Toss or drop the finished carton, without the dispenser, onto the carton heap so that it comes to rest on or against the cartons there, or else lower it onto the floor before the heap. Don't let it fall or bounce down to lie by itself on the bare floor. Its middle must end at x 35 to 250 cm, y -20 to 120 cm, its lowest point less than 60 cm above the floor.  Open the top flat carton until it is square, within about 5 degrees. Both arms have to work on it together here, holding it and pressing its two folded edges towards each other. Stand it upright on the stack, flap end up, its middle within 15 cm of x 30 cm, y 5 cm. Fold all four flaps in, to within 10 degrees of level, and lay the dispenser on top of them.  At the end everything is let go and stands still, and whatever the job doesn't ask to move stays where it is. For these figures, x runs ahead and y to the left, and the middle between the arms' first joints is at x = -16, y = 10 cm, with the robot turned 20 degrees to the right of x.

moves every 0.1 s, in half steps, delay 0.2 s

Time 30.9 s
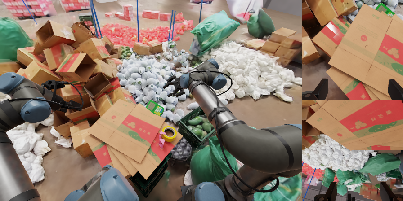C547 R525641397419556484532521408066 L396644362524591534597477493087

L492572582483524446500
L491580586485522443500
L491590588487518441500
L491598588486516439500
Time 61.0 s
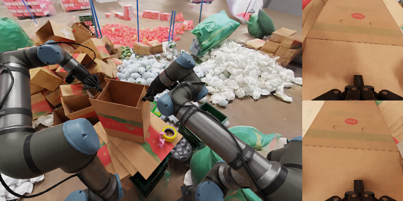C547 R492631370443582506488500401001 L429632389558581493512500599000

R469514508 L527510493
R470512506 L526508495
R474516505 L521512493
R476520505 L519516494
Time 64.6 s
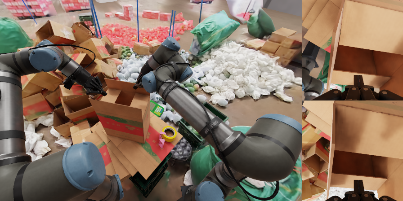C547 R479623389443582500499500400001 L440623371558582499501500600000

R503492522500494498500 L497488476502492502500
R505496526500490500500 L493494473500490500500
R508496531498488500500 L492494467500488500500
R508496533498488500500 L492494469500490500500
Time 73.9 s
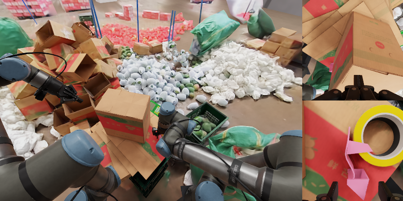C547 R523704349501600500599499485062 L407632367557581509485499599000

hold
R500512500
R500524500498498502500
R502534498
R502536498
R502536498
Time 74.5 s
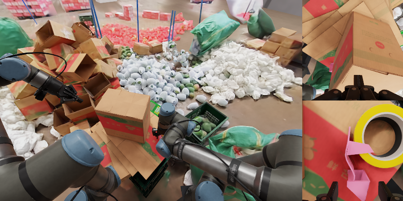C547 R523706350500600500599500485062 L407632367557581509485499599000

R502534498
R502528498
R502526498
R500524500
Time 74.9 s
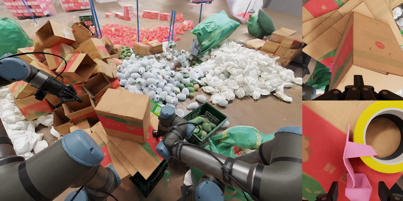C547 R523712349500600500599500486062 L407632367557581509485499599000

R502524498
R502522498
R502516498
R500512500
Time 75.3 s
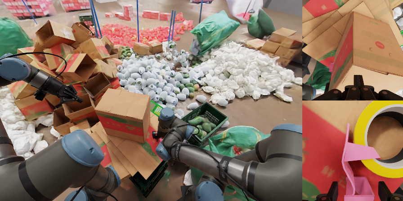C547 R523716349500600500599500486062 L407632367557581509485499599000

R500512500
R502512498500500500460
R502508498500500500460
R502502498500500500460
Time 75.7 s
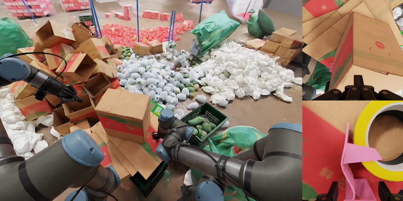C547 R523718350500600500599500486061 L407632367557581509485499599000

R500500500500500500460
R500500500500500500461
R500502500500500500461
R500502500500500500461
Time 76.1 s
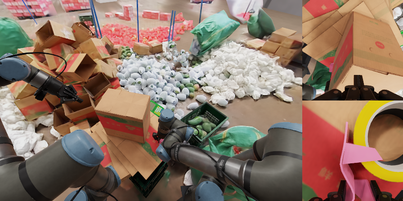C547 R523718349500600500599500486039 L407632367557581509485499599000

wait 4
R500488500
R500476500
R500464500
R498464500
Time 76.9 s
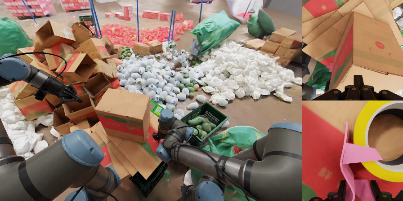C547 R523717349500600500599500486039 L407632367557581509485499599000

R498474500
R498486500
R500494502
R498496502
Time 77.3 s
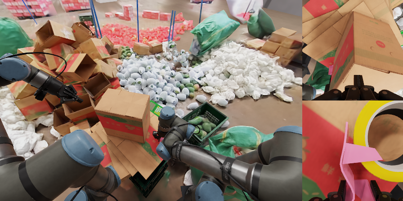C547 R523713349500600500599500486039 L407632367557581509485499599000

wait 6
R496490502
R487462512
R474422521
R465378529
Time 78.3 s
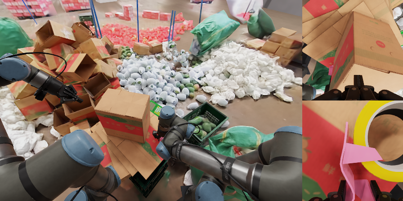C547 R522710350500600500599500486039 L407632367557581509485499599000

R467344528
R474316521
R485298512
R502294500
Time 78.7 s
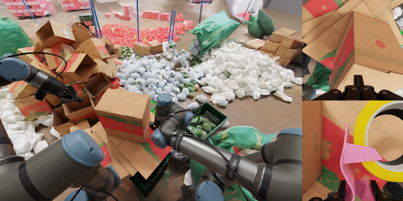C547 R517688354500600500599500486039 L407632367557581509485499599000

R517298488
R529316476
R535342471
R533382472
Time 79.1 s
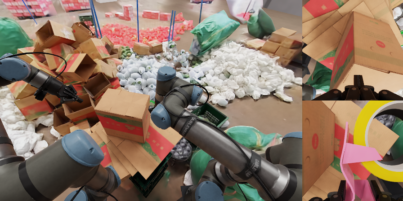C547 R518651354500600500599500486039 L407632367557581509485499599000

R524426481
R511468491
R504492498
hold
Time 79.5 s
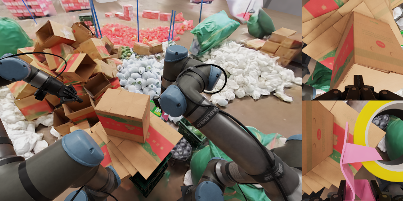C547 R523630349500600500599500486039 L407632367557581509485499599000

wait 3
R485498508
R439492530
R372488556
R314492574
R276506576
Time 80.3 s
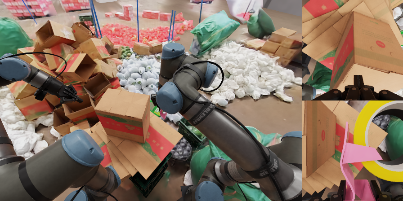C547 R513629354500600500599500486039 L407632367557581509485499599000

R263522570
R273538555
R313544537
R377534519
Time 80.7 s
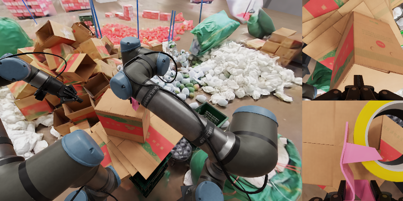C547 R477631365500600500599500486039 L407632367557581509485499599000

R445516509
R486504502
hold
hold
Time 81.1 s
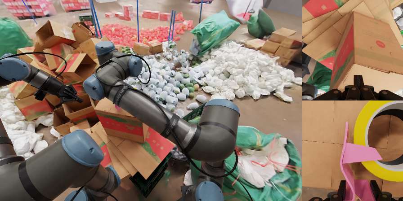C547 R457636369500600500599500486039 L407632367557581509485499599000

hold
R498512500
R498524500
R498532500
R500524500
R500518500
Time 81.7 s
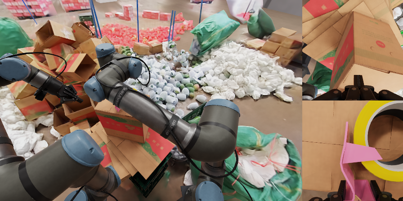C547 R456639369500600500599500486039 L407632367557581509485499599000

R500508500500500498531
R500504500500500498531
R500502500500500498531
R500500498500500500523
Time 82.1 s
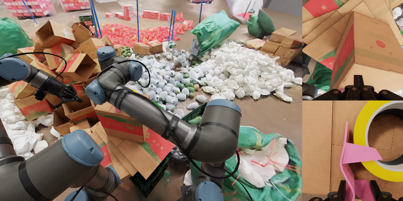C547 R456642369500600500599500486047 L407632367557581509485499599000

R500502498500500500511
hold
hold
hold
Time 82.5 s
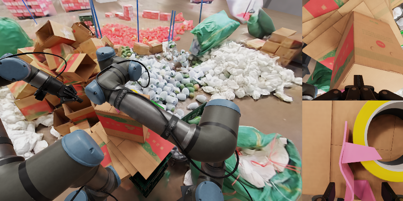C547 R456642369500600500599500486070 L407632367557581509485499599000

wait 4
R500488500
R500476500
R500464500
R498468502
R498474502
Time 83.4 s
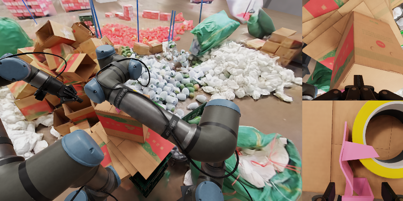C547 R456639369500600500599500486070 L407632367557581509485499599000

R498474502
R500472500
R498468500
R500470500
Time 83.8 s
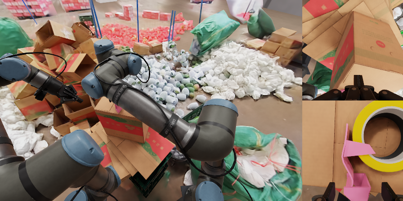C547 R456633369500600500599500486070 L407632367557581509485499599000

R498474502
R498486502
hold
hold
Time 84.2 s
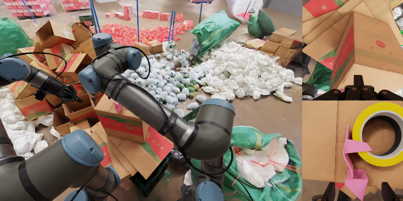C547 R456628369500600500599500486070 L407632367557581509485499599000

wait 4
R541464493
R616402477
R649376467
R598418476
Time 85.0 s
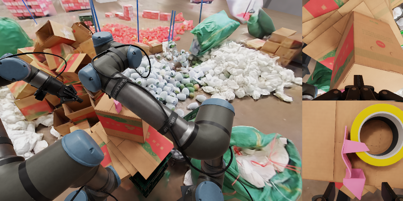C547 R464622368501600499599499486070 L407632367557581509485499599000

R531476490
hold
hold
hold
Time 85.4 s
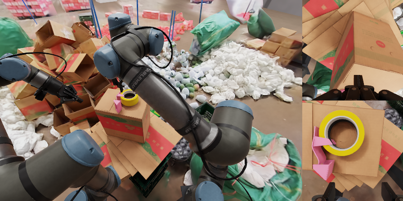C547 R476612365500600500599500486070 L407632367557581509485499599000

hold
hold
hold
hold
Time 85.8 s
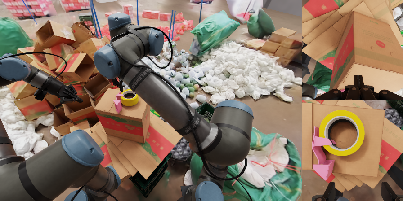C547 R476612365500600500599500486070 L407632367557581509485499599000

hold
hold
hold
hold
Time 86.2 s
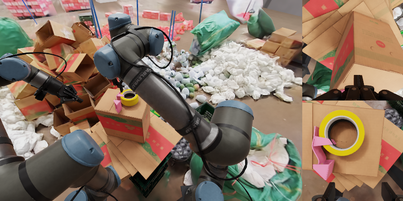C547 R476612365500600500599500486070 L407632367557581509485499599000

hold
hold
hold
hold
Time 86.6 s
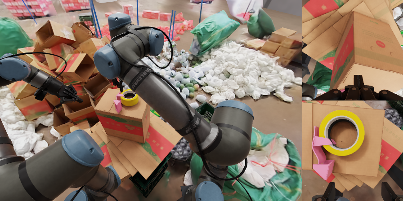C547 R476612365500600500599500486070 L407632367557581509485499599000

done
